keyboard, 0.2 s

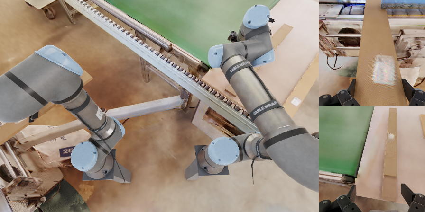R 413 603 670, 30 83 47, 84 0 -55, 87. L -742 834 386, -46 74 -49, -73 0 68, 87. Camera 962, -1 88 48, 100 1 0

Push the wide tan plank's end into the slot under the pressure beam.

L> a20 w18 x39
